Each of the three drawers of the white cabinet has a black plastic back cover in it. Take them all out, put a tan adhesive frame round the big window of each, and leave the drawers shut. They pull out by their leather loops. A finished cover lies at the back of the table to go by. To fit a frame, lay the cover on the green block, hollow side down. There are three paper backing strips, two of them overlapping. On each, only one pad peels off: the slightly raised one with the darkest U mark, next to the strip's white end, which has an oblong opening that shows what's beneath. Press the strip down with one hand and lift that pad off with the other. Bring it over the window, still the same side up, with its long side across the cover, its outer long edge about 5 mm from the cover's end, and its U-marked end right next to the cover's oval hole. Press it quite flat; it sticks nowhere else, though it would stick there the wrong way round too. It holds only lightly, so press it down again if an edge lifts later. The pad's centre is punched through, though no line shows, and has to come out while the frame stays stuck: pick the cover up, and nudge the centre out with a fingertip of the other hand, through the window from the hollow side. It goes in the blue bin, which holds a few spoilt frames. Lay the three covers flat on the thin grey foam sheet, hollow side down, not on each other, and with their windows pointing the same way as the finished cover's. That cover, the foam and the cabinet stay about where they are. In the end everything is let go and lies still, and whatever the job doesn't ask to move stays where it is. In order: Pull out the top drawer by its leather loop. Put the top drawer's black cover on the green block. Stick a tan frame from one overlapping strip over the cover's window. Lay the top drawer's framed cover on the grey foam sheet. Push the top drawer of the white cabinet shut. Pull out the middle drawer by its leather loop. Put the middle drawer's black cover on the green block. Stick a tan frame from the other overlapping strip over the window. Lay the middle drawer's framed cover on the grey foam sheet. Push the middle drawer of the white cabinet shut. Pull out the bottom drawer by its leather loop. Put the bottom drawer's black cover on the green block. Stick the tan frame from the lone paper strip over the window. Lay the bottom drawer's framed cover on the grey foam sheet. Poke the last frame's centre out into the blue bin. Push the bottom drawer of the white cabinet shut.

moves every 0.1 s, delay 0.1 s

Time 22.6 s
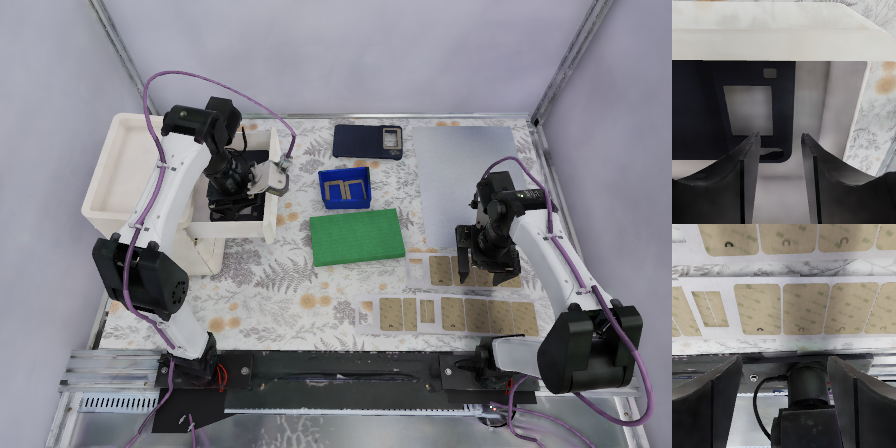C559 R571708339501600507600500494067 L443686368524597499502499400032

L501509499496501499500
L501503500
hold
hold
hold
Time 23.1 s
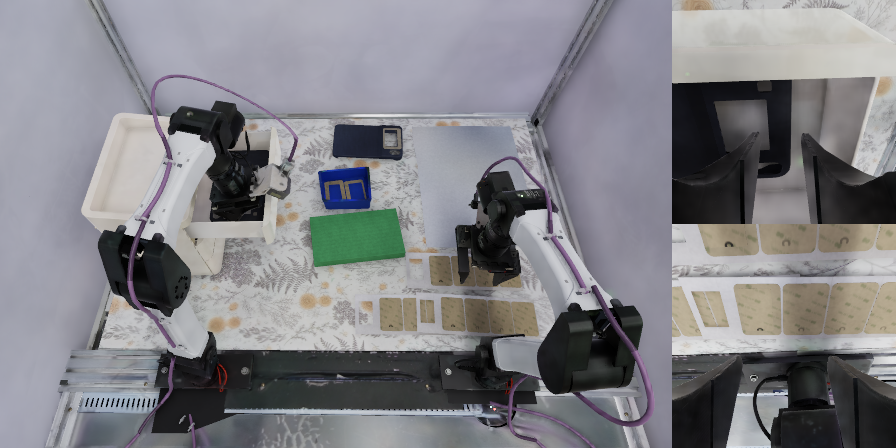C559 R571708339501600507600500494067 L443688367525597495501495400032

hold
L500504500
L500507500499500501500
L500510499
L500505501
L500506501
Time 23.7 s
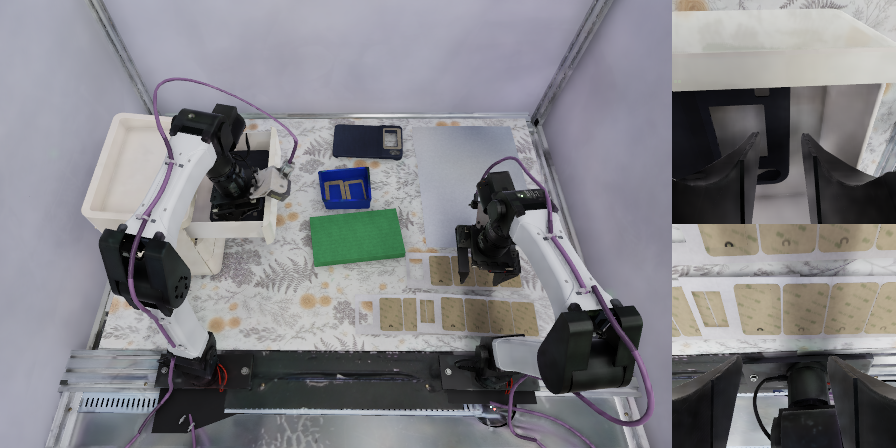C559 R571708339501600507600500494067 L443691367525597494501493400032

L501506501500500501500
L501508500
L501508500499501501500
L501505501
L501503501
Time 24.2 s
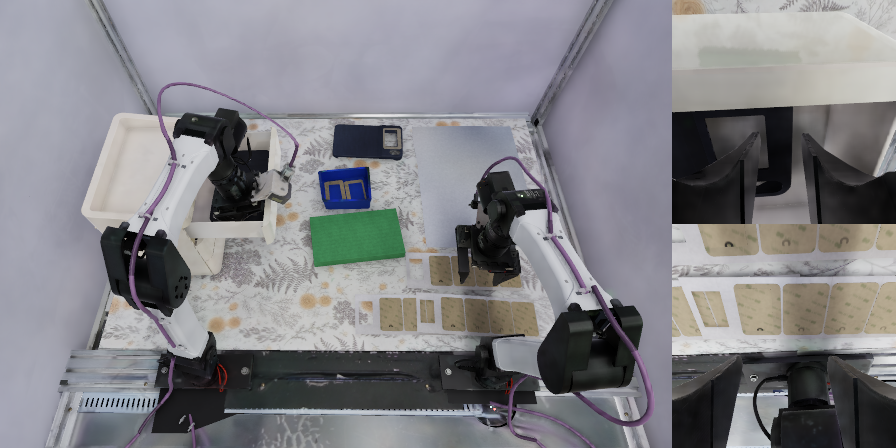C559 R571708339501600507600500494067 L443693367525597493501492400032

L501502501
L501502500
hold
hold
L501501500500500501469
L500501500500500501469
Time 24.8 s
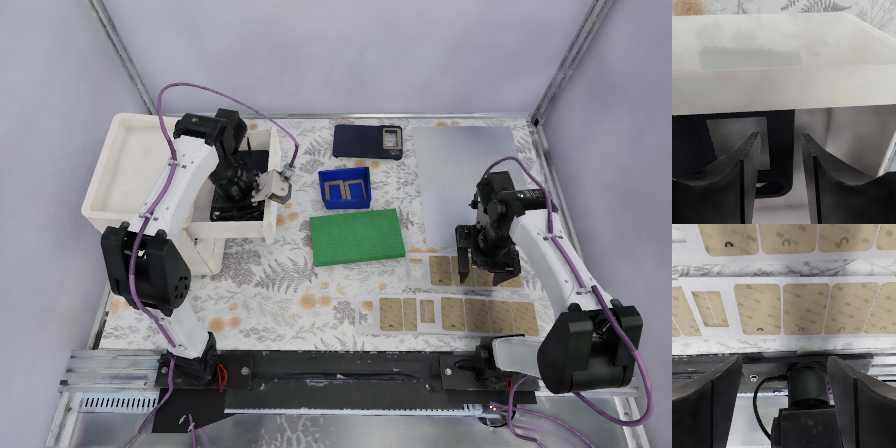C559 R571708339501600507600500494067 L443694367525597493501493400020

L500501500500500501481
L499501500500500501484
L499501500500500501484
L499501500500500501484
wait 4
L498495499502500499490
L498490498504500497490
L497483497508500494490
L496476496511501492490
L497468496514501490490
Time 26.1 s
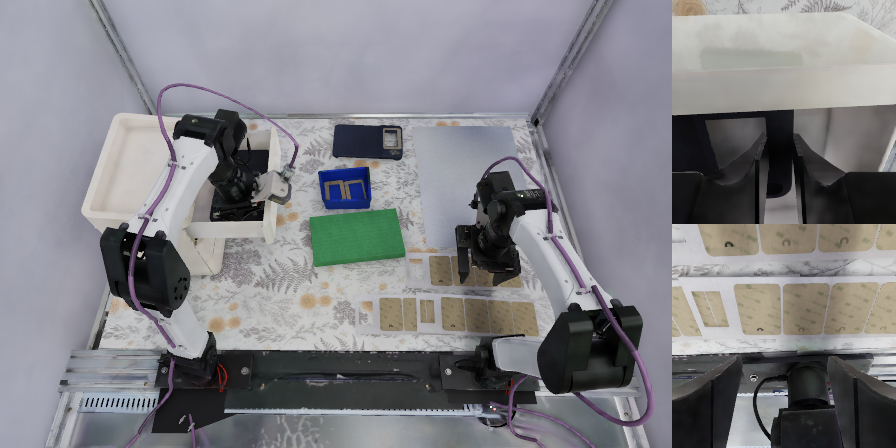C559 R571708339501600507600500494067 L443693367525597495501494400018

L498462497516501488490
L501458497517502488490
L503457497518502489490
L504454498518502492490
L505451500519502493490
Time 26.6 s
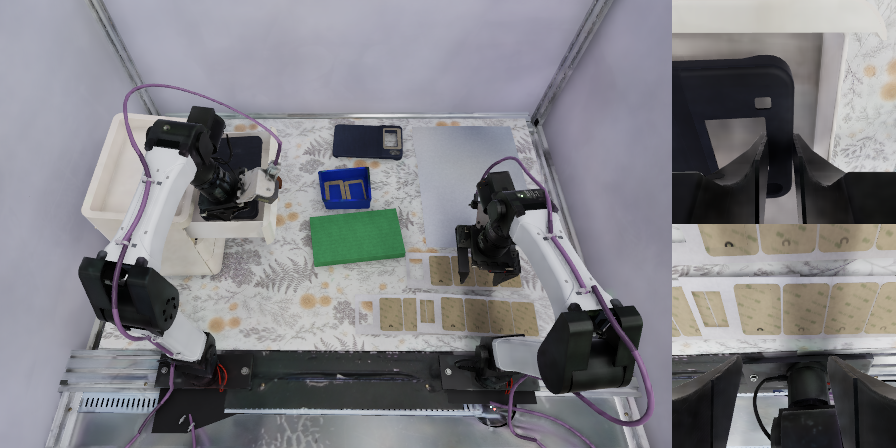C559 R571708339501600507600500494067 L441684365532594508501509400018

L513447502520502494490
L521444501520502495490
L533449500518500495490
L540454500515498495490
L535462501512495495490
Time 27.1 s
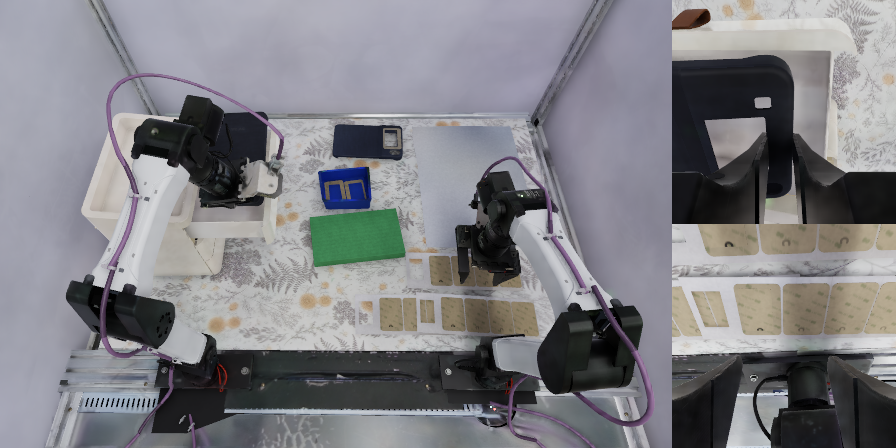C559 R571708339501600507600500494067 L447672365535591521497523403018

L536468507510490493490
L538475512509486492490
L544480515508484490490
L534482515507487491490
L535480517508486490490
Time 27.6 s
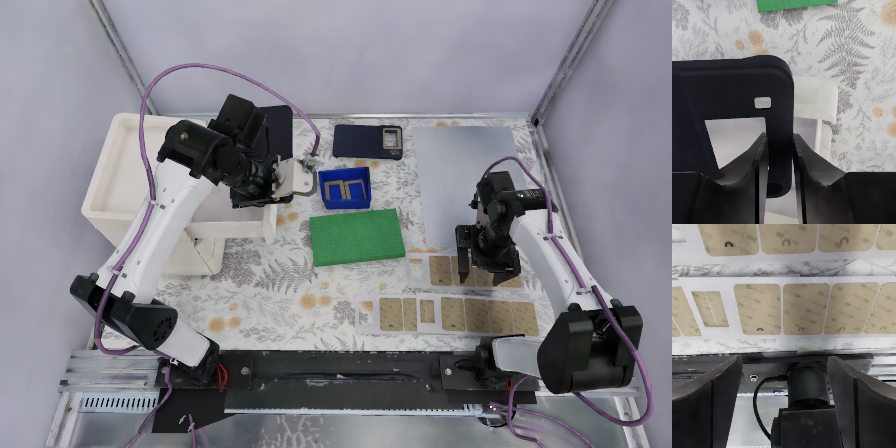C559 R571708339501600507600500494067 L463669364536590525502526403018

L537478518508485489490
L546477519509484488490
L539478516508487488490
L539478518508486488490
L539477518508485487490
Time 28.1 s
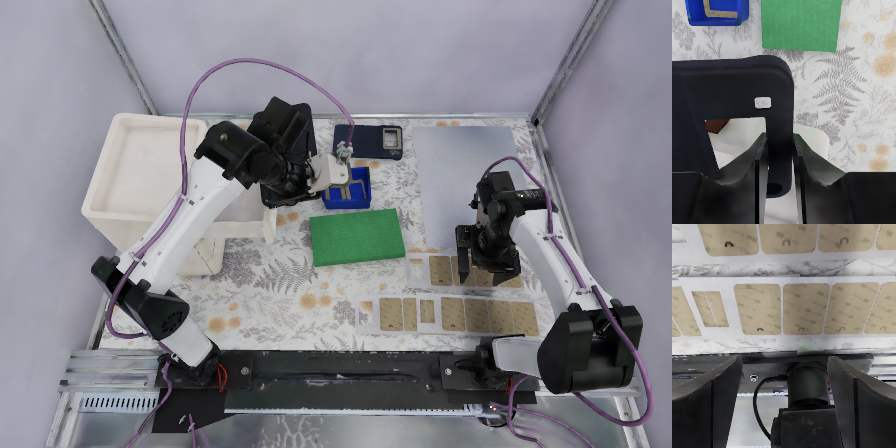C559 R571708339501600507600500494067 L477670365537588529514525404018

L547475519509484486490
L541476516508488487490
L541476516508487486490
L541475518508486486490
L547474519508484485490
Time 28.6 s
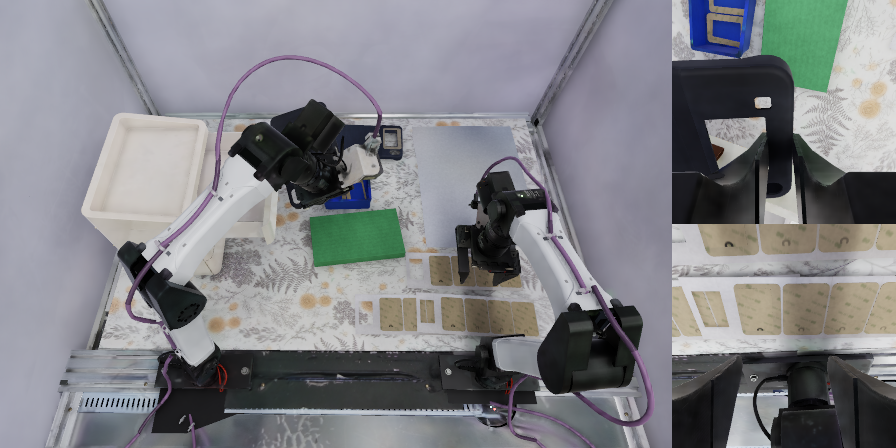C559 R571708339501600507600500494067 L491670368539585535529524408018

L541475516508487486490
L541479515507486486490
L540482515506484486490
L546481517506482484490
L549489518504479483490
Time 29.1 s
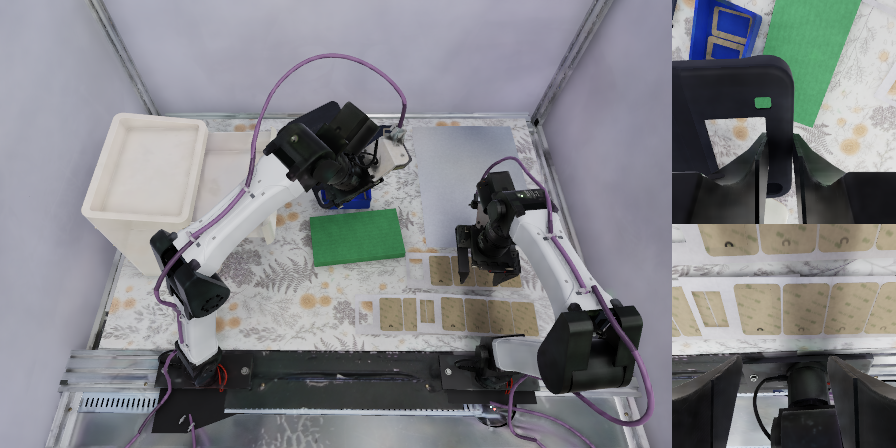C559 R571708339501600507600500494067 L504671370539583539541523412018

L547496516501476483490
L535493516501479484490
L532496516500477484490
L531499515500475483490
L525492514502480485490
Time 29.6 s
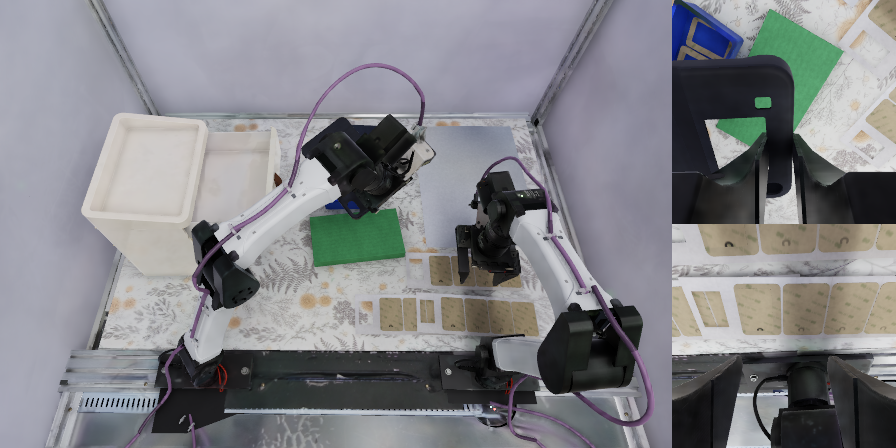C559 R571708339501600507600500494067 L518681372535584542563513423018

L527498513501479485490
L527503514499477485490
L527510515497473484490
L527516514496472485490
L523517513495471486490
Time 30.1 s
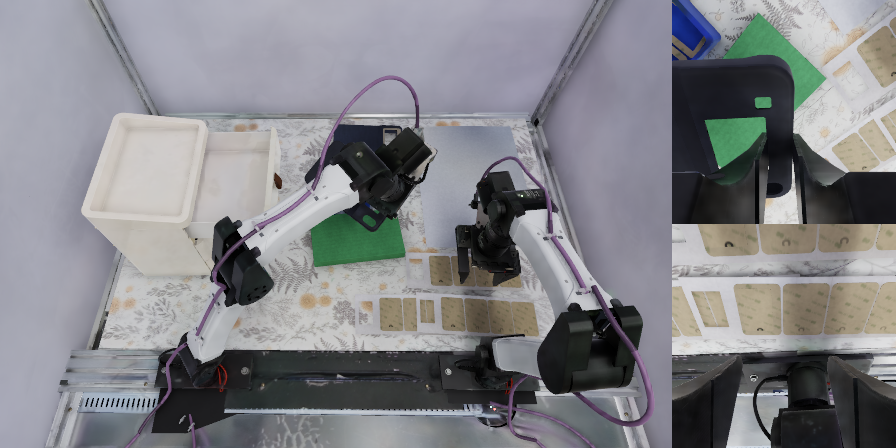C559 R571708339501600507600500494067 L525691373530585543580502440018

L519518512495470488490
L514521512494470490490
L511523511494470491490
L508522511494470492490
L506519510494471493490
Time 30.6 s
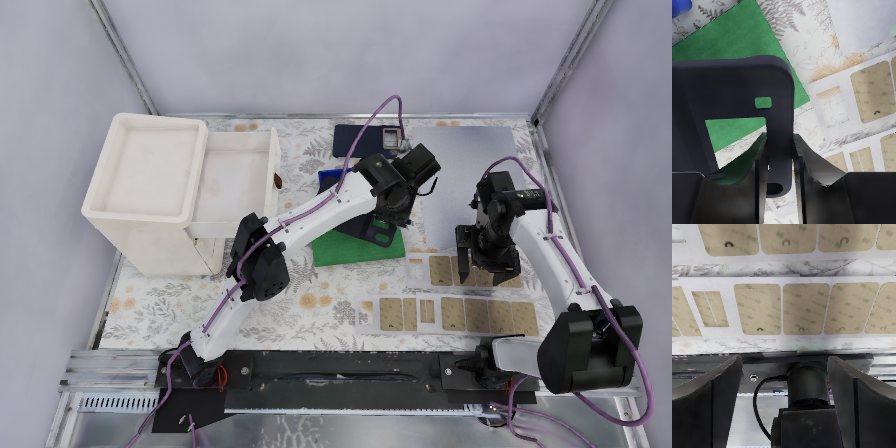C559 R571708339501600507600500494067 L529704373522589540594492465018

L504511510497477494490
L502511509497479496490
L501506509498481496490
L501504509498482496490
L500504509498484497490
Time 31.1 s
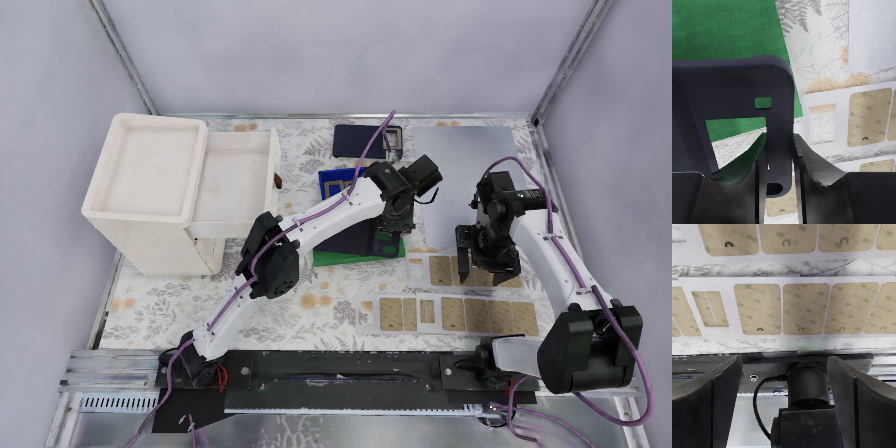C559 R571708339501600507600500494067 L531715372514593535599488491018

L500497510500488497490
L500494511501490497490
L501490512502490496490
L502491512502490496490
L501493512501490496490
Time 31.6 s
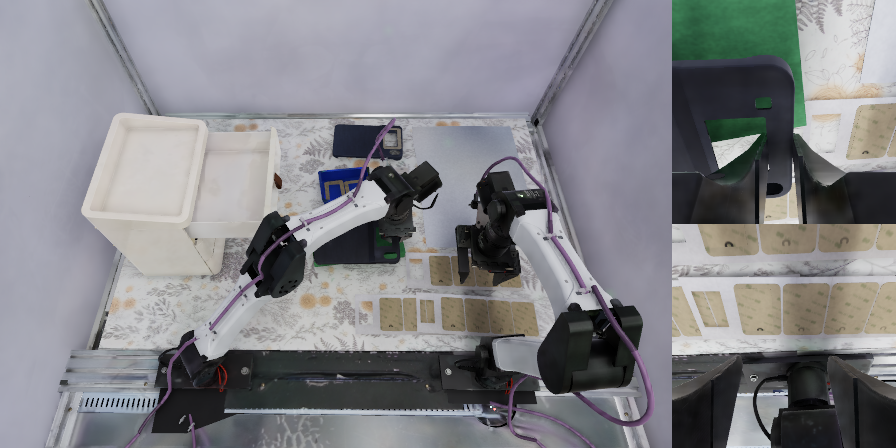C559 R571708339501600507600500494067 L530720371511594532599489500018

L501494512501490496490
L500493512501491496490
L500490512501493497490
L500489512502494497490
L501488511502496497490
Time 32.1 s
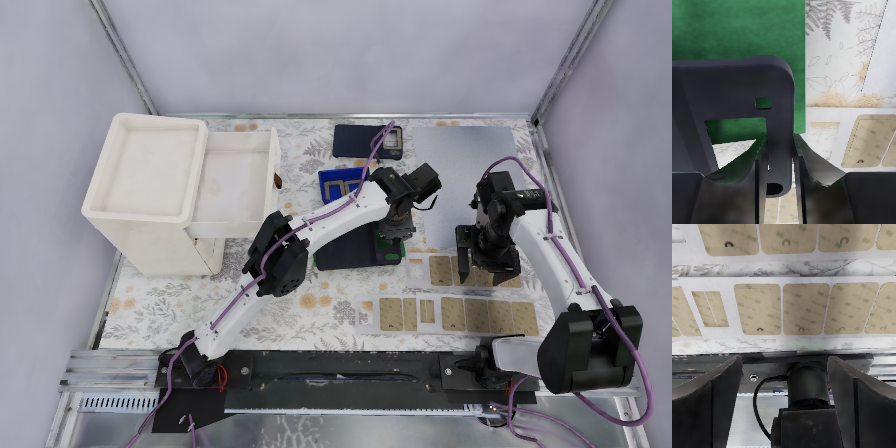C559 R571708339501600507600500494067 L530722372509595531599489507018

L500487510502496497490
L500485510503497497490
L500486510503497497490
L501487510503497497490
L500489508502498498490
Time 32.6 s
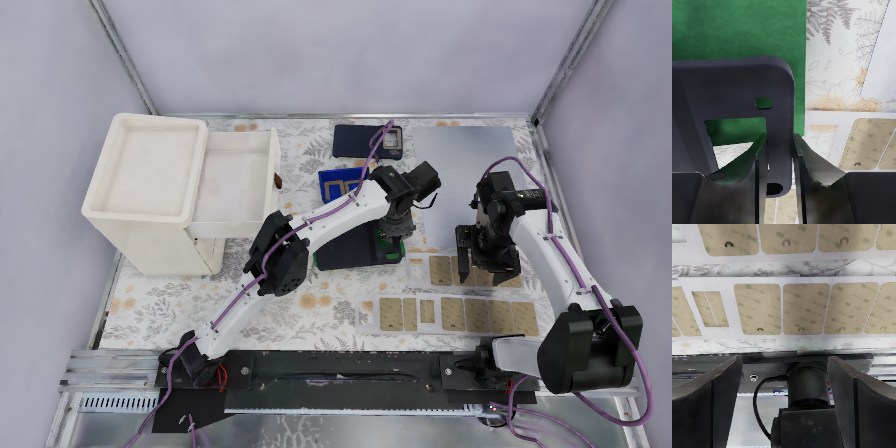C559 R571708339501600507600500494067 L530721373509594531599487509018

L500492504
L500496501
hold
hold
hold
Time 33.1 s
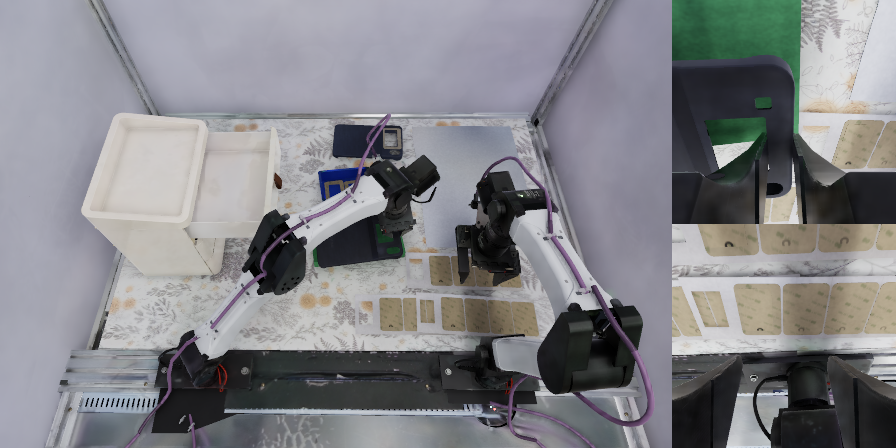C559 R571708339501600507600500494067 L530719375510594532598486510018

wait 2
L501507501
L501513501500500501490
L502520502499500502490
L502526502499499503490
L502532503498499504490
L503530503498499503490
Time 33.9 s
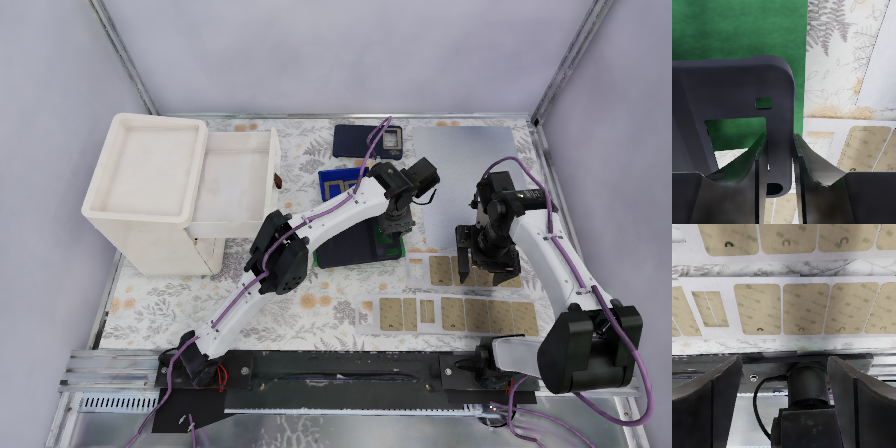C559 R571708339501600507600500494067 L530722375507595532599488511018

L504519503
L505508503
L505504503
L505504503
L505504503
L505504503
L505504503501500499524
L505504503501500499524
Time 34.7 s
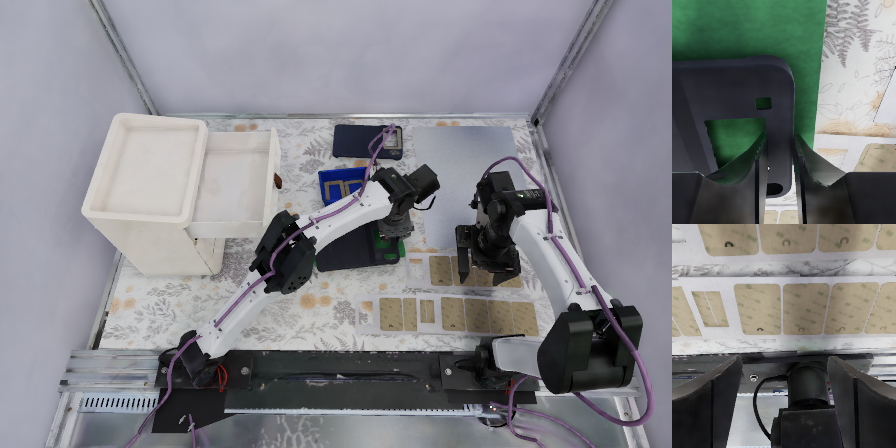C559 R571708339501600507600500494067 L530728375504595530599492512019

L505504502501500499523
L499505499
L498505498
L497505498
L497505498
L496495495
L496484492
L494471487
L493458484
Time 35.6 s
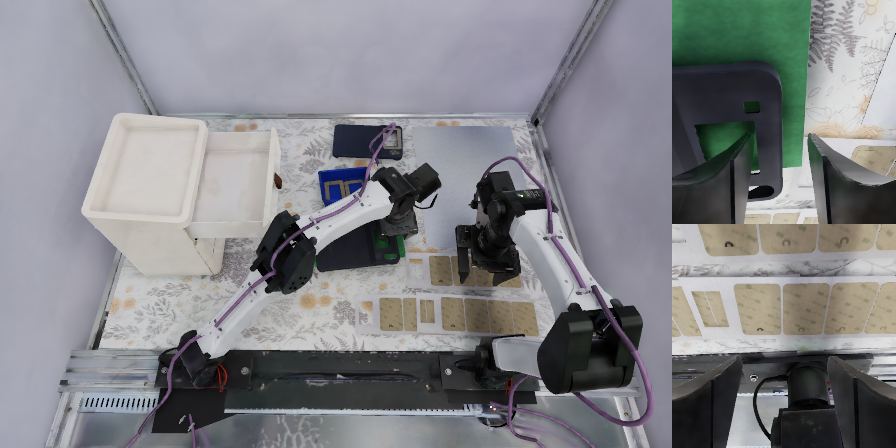C559 R571708339501600507600500494067 L531727376505595531599490512041

L494461486
L495468488
L493481490
L492483492
L495483494
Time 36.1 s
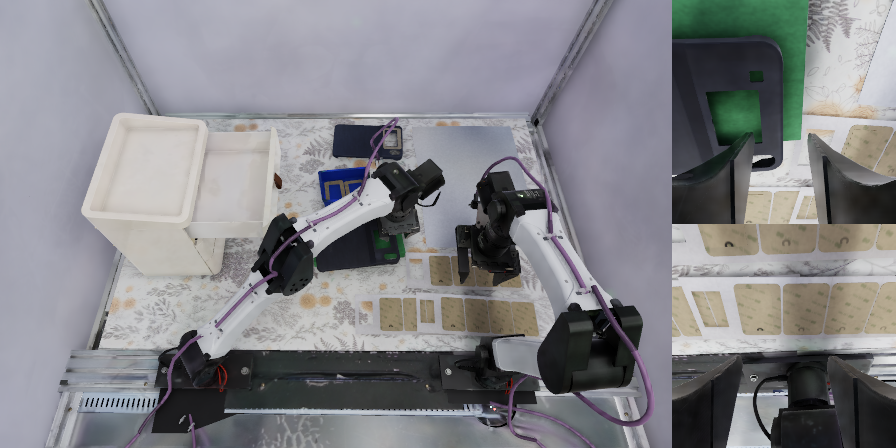C559 R571708339501600507600500494067 L531721374505595531599491512041

L496483495
L497482496
L499483497
L501484499
L502485499501501497500
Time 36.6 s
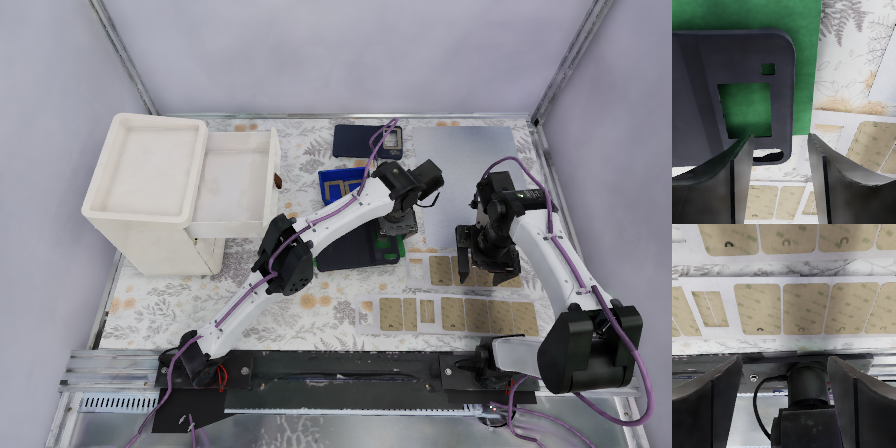C559 R571708339501600507600500494067 L529721373502596530599494513041

L503486500502501497500
L502490500
L501496500
L501503500
L500508500
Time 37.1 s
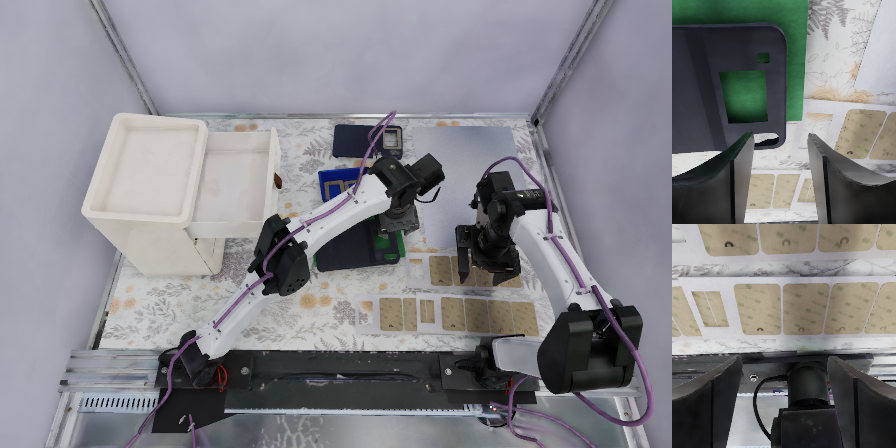C559 R571708339501600507600500494067 L530715372506595532599490512041

L500510500
L500510500
L500509500
L500507500
L501505500
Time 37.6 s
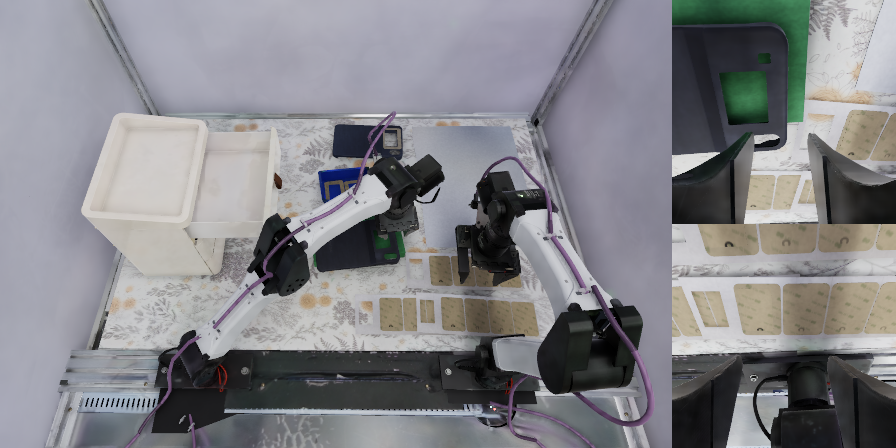C559 R571708339501600507600500494067 L529716372505595532599490512041

L500505500
L500504500
L500504500
L500504500
L499504500
L501503495501502500500
L503502490503505499500
L508498481508510498491
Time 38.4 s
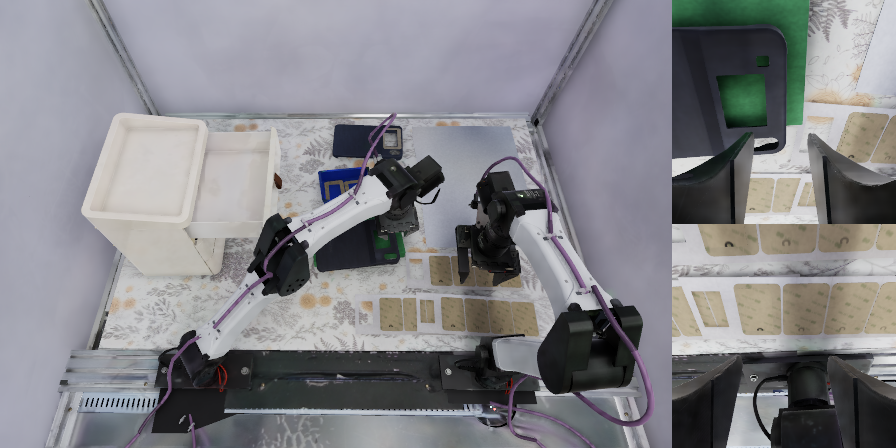C559 R571708339501600507600500494067 L529721371503595530599493512041

L515482476515514493491
L524466476522518488485
L528465474524520486491
L530468478525520486486
L528472481525519486491
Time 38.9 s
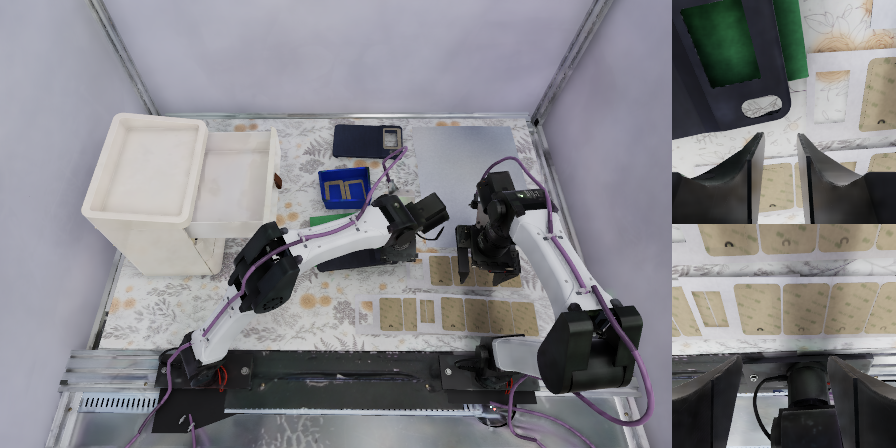C559 R571708339501600507600500494067 L531721357512591539599490491024

L527474482525519487488
L527474481525519487493
L528474480526519486492
L529475479526519486500
L529479479525519485500
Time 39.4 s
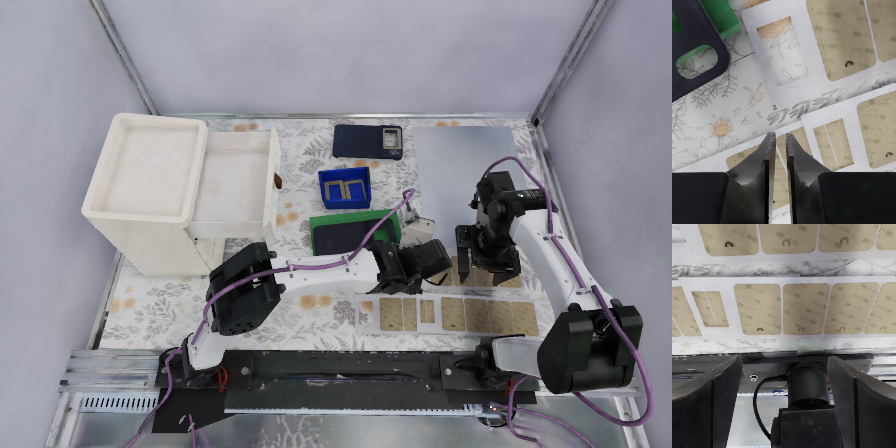C559 R571708339501600507600500494067 L537721344532579552592488462006

L530482479525519485500
R496506496 L529487478525519485496
R492512492498500500500 L530490477524519484500
R485522484496500500500 L531490477523518483500
R481527482495501501500 L531489478522517483500
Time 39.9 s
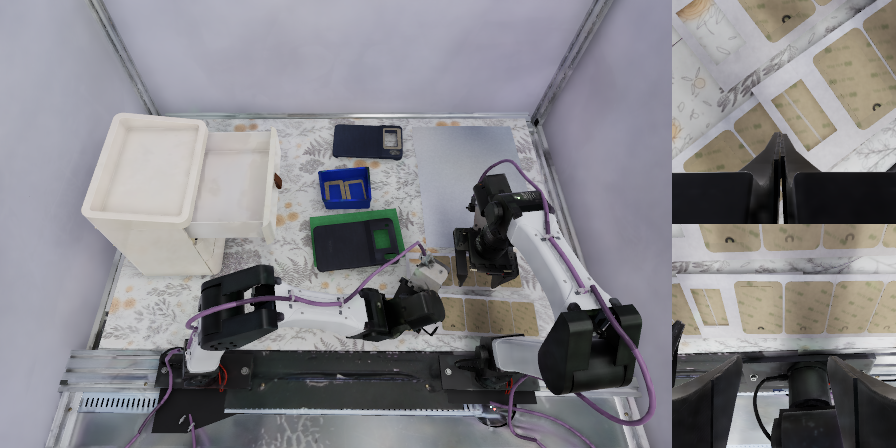C559 R570710338501600505600499495067 L542727330553564556576495435000

R484524486497502501500 L529485486518513484500
R486522491499503501500 L525488489516510486500
R488521495500504501500 L521494492513508489500
R489521495500503501500 L516500493511506492500
R491517496500503501500 L512501495509505494500
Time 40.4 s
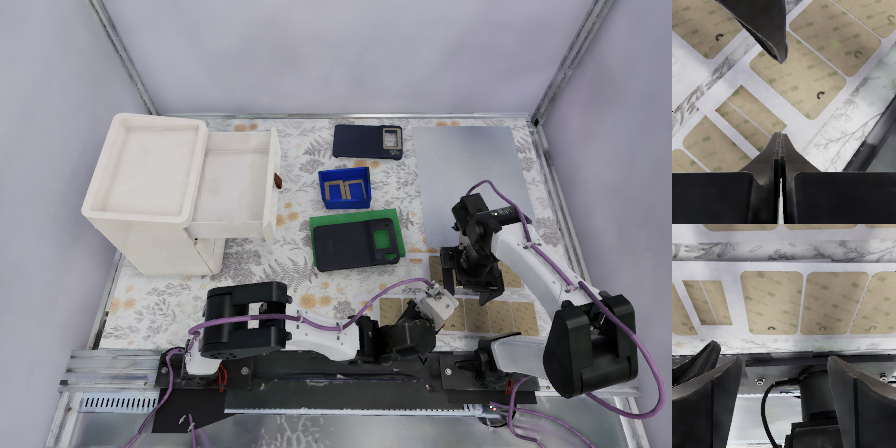C559 R565720331502600498600498496067 L549728322570546555562499421000

R493515500 L510497497506503494500
R495514502 L507494501504501495500
R497514502 L506494503503499495500
R498513501 L504496503502499496500
R498512501 L503498503502499497500
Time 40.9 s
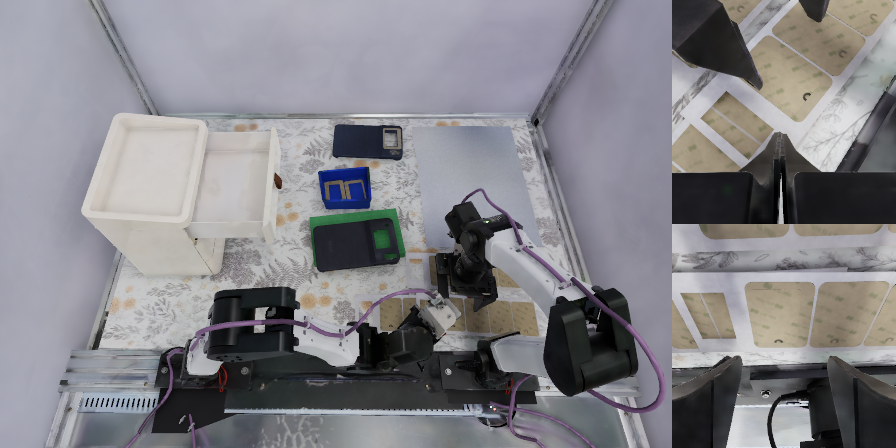C559 R564725330501600498600498495067 L551727321573541554559501419000

R498512501 L503499503
R498512500 L502500502
R498509500 L501500502
R498506500
R498503501
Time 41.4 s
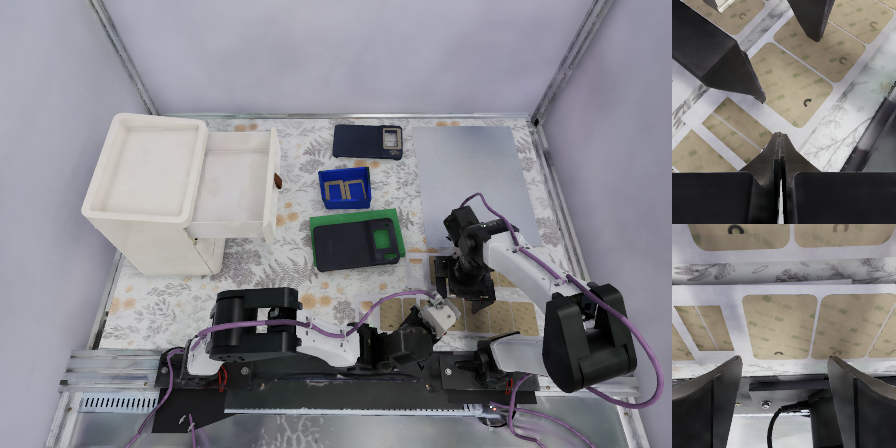C559 R563728330501600498600499494067 L552727322574539555559501420000

R498503500
R498503499
R498502499
R499502499
hold
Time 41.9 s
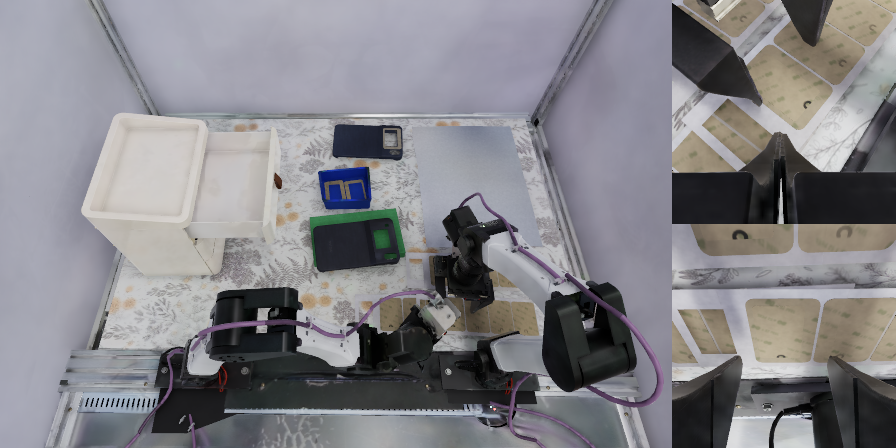C559 R563728331501600499600499494067 L552727322574538555560501420000

hold
hold
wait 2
R500505500500501500500 L502504500
R500509501500502500500 L504508500
R500513501 L504512500
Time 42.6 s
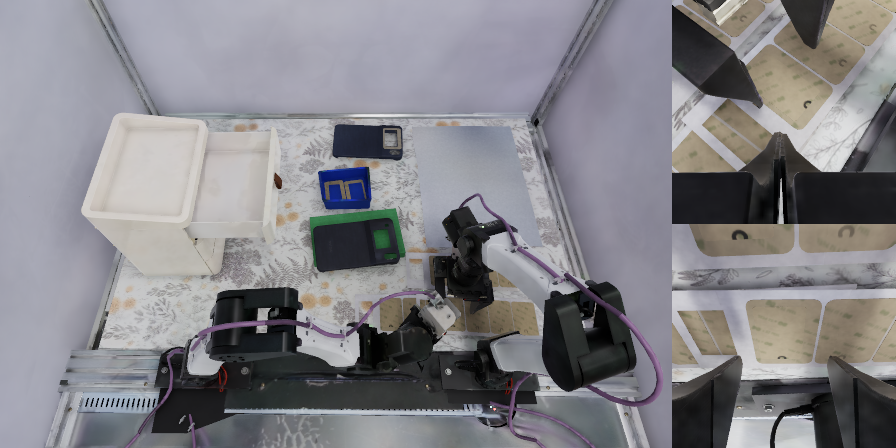C559 R563730330501600498600499493067 L552728322574539555560501420000

R499514503 L504512500
R499513504 L505508500
R499513504 L505508500
R499509504 L504508499
R499505504 L502507499
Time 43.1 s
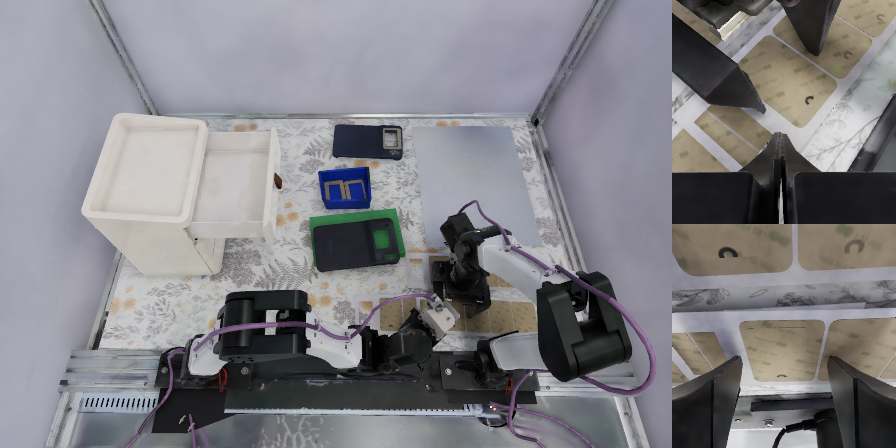C559 R563734330501600497600499492067 L553731322574538556560501420000

R499504504 L501507498
R499504504 L500507498
R499504504 L500507498
R499504504 L500507499
R499504504 L500507499
R499504504 L500507498
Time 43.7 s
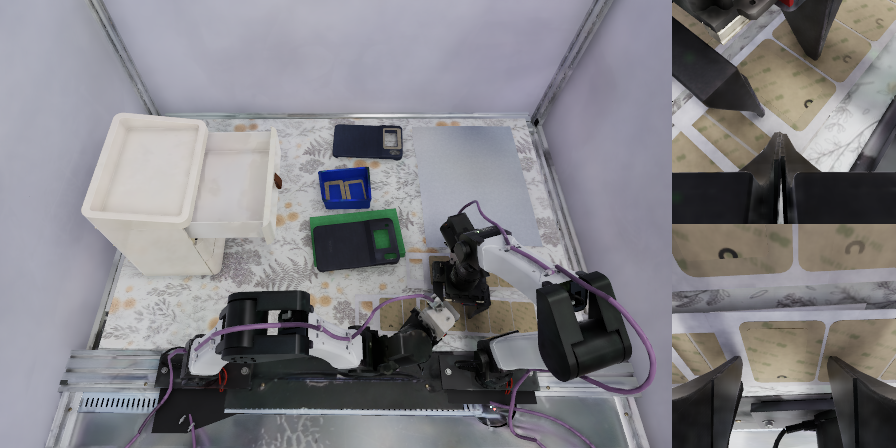C559 R563734330501600497600499492067 L553731322574537556560500420000

R499504504502501500479 L499507498
R499504504502501500479 L499507498
R500504504502501500483 L498506499499501503500
R500504503502500500495 L498506499
R500504503502500500495 L498506498
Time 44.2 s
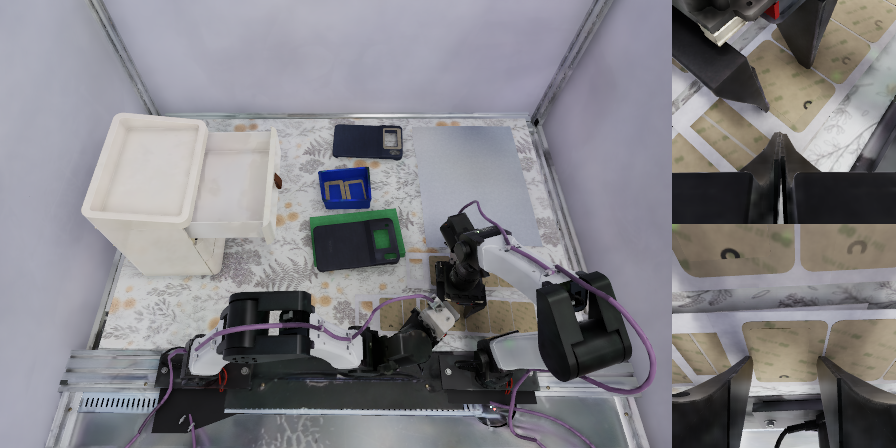C559 R563734330501600497600499492051 L553731322574536556560500420000

R500504503502500500495 L498506498
R500500503502500500505 L498506498
R500495503 L498505499
R500491503 L498505499
R500487503 L498505499
R500479503 L498505498
R500471504 L498505498
R500461505 L503498499
R500455504 L508490501
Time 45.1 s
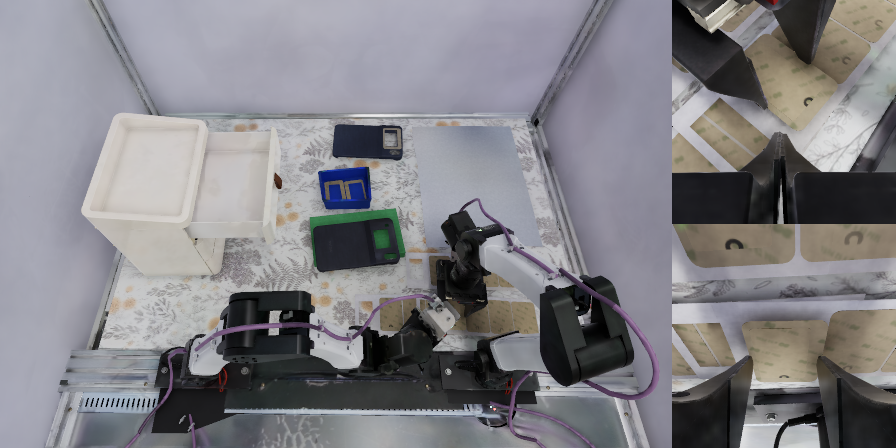C559 R562730331500600499600500492051 L553731322574537556560500420000

R501464500 L506485500
R503476495 L504481499
R504487492497500499500 L502478498
R503490494 L501475498499501497500
R502491497 L500473497499501497500
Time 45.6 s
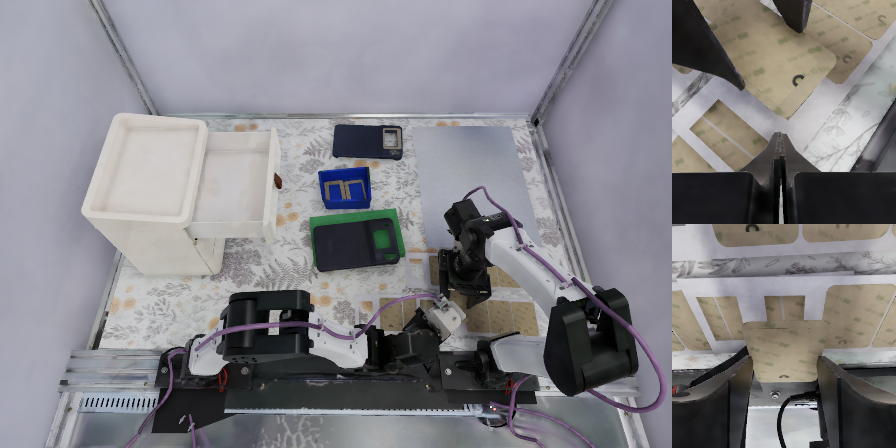C559 R562723331500600499600500492051 L554731322572541556560503420000

R502491499 L500470498500501496500
R501492500 L500468499500500495500
R501493501 L501465500500500494500
R500496501 L502466500501499493500
L503466501501499492500
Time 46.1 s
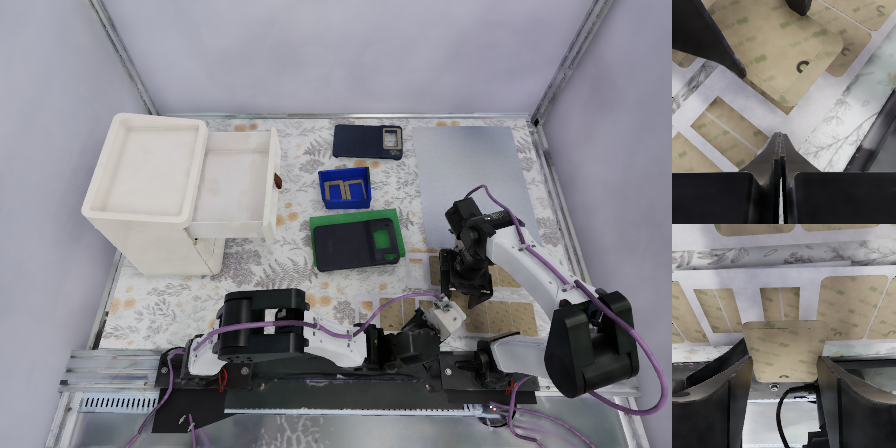C559 R562721331500600499600500492051 L553731321571544554558505419000

L504466501501499492500
L505466503501498491500
L505466502501498491500
L505466502501498491500
L506467502501499491500
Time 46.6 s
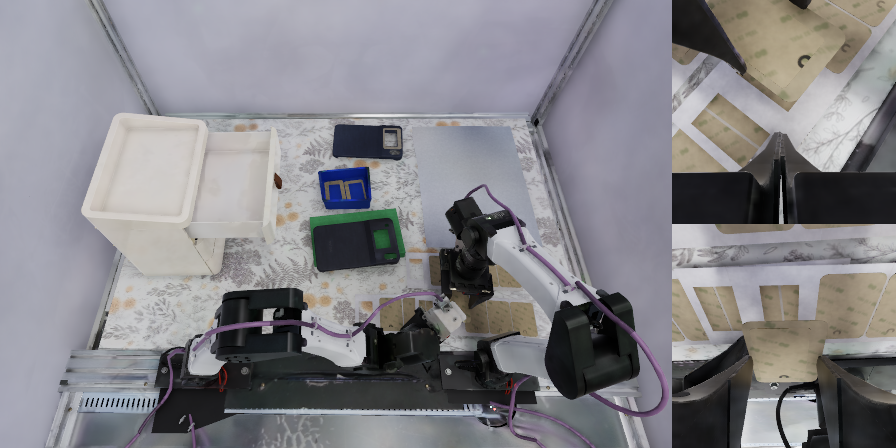C559 R562721331500600499600500492051 L552731321571546554558505419000

L507469503501498490500
L506476503501498492500
L505487502501499494500
L503495502501499496500
L502498502
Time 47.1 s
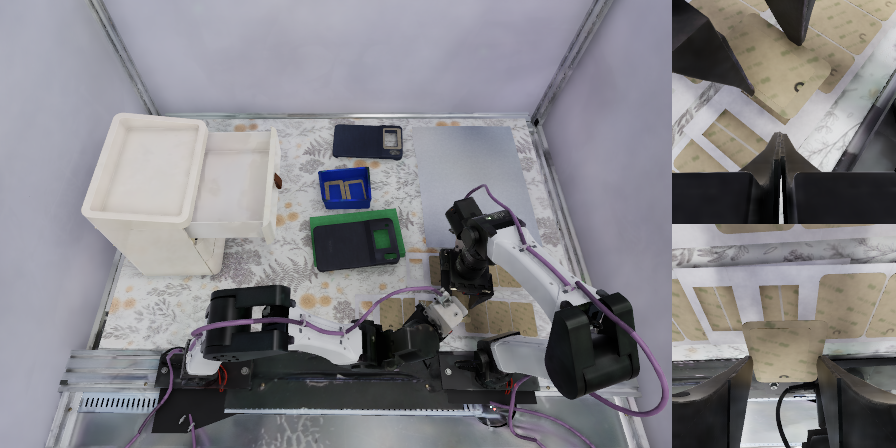C559 R562721331500600499600500492051 L553723321574541554558502419000

hold
L499503501
L498504501
L499504500
L499504500
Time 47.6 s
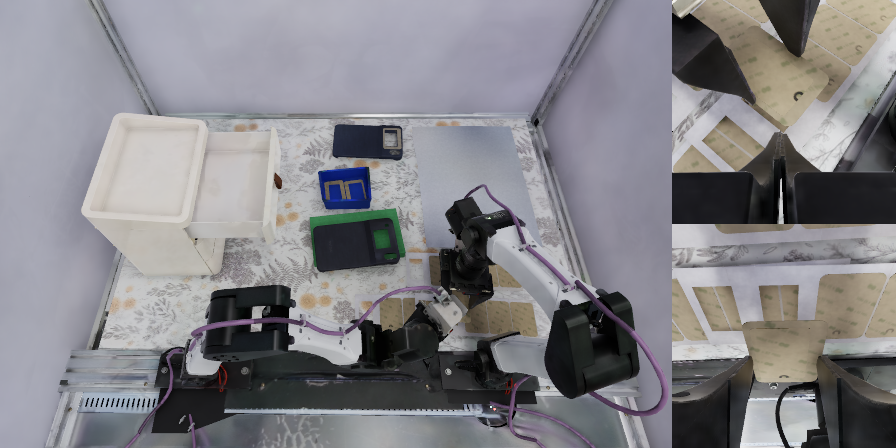C559 R562721331500600498600500492051 L554722322575538555559500419000

L499504499
L499504500
L499504500
L499503500
L500503500
L492497499
L485490498
L474480497
L469465498
L469456498
L469459506499500499500
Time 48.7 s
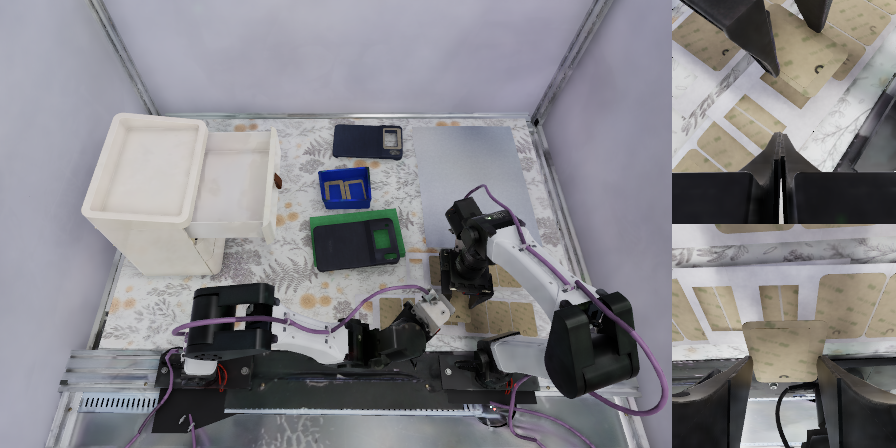C559 R562721331500600498600500492051 L545717321574539555559501420000

L466470514498500503500
L463480520498500506500
L470491517498501507500
L473495521497502508500
L476498524496504509500
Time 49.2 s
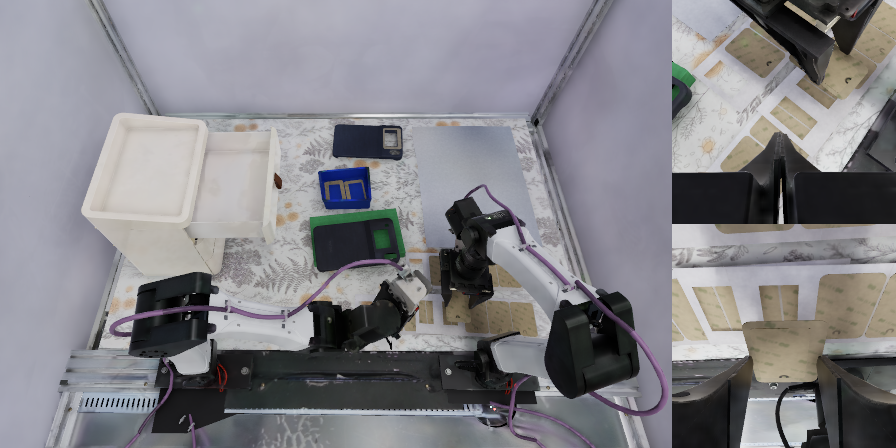C559 R562721331500600498600500492051 L535706327573538557562499421000

L474499532496504510500
L478498526496504508500
L480497523496505507500
L482496522495506507500
L480494529495506508500
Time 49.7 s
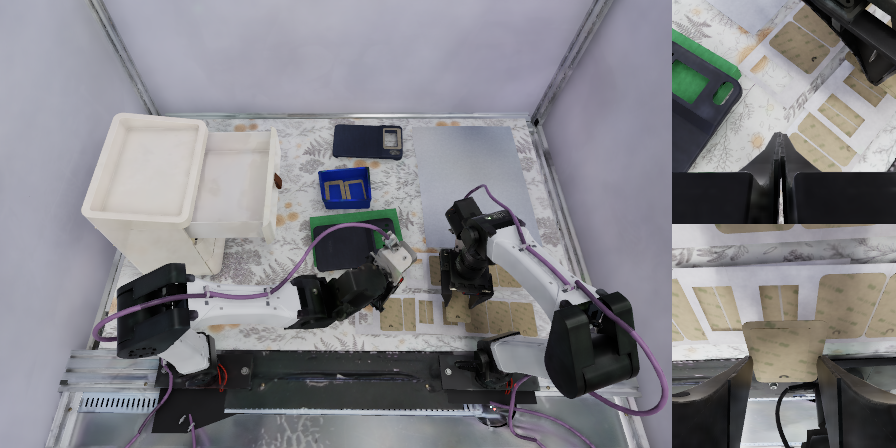C559 R562721331500600498600500492051 L527705339569546556563501422000

L485491526496505506500
R497497504 L488485525497506504500
R493494508 L491480524497508503500
R490491511 L488479531496507503500
R491493508 L490479527497506502500
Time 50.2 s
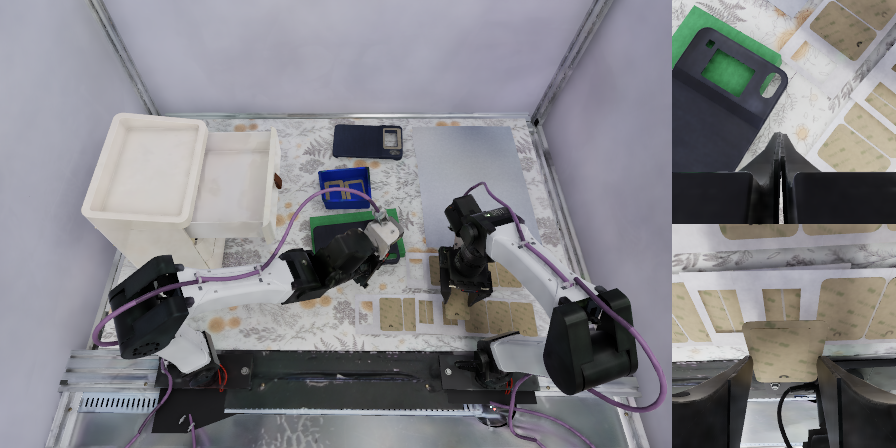C559 R561720333500600499600500492051 L518706352564555554563503422000

R487490511 L490481525497506502500
R483486515 L490486523496508504500
R478482522 L486486530495507505500
R481485517 L489488527496506504500
R481488517498502499500 L489493526495506505500
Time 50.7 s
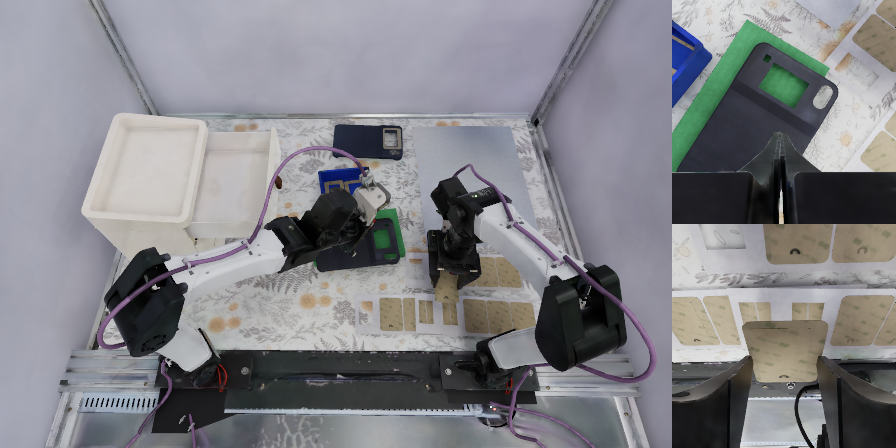C559 R555715341499600501600501494051 L511700367562558553564503423000

R479489517498501499500 L489498524494507506500
R474488524498500499500 L486496530493507506500
R478491519 L488495527495506505500
R478494520499499499500 L487494526494506504500
R478498520499497498500 L488494524494507505500
